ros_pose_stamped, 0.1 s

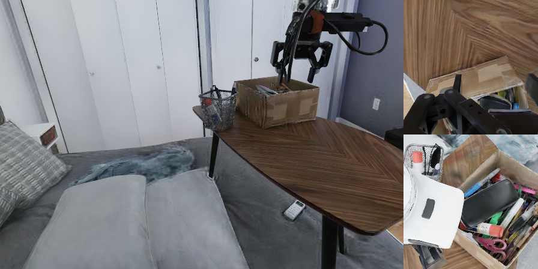R 590 40 158, 15 1 -99, 31 95 5, 79. Camera 32 484 313, 87 -27 -41, -31 -95 -5
pose: {position: {x: 0.5904, y: 0.0404, z: 0.1575}, orientation: {x: 0.159, y: 0.984, z: 0.015, w: 0.073}}
gripper: {position: 0.0786}

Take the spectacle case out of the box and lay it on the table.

pose: {position: {x: 0.6717, y: 0.0202, z: 0.1517}, orientation: {x: 0.164, y: 0.979, z: 0.087, w: 0.083}}
gripper: {position: 0.0788}
